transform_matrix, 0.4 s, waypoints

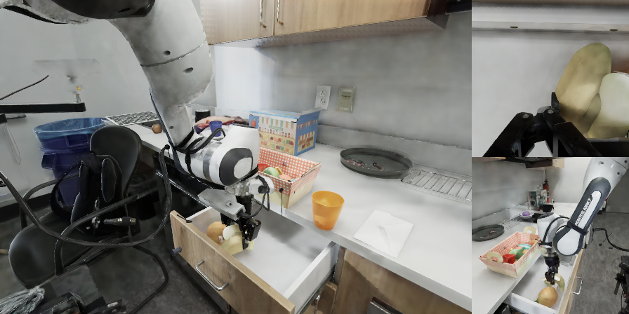R 543 57 106, -8 1 -100, -3 100 1, 54. Camera 163 -341 587, 64 68 -36, 72 -69 -2
matrix: -0.996 -0.030 -0.079 0.543 -0.031 1.000 0.005 0.057 0.079 0.008 -0.997 0.106; gripper: 0.054

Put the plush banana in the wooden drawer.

matrix: -0.998 -0.031 -0.055 0.556 -0.032 0.999 0.003 0.059 0.055 0.005 -0.998 0.086; gripper: 0.015
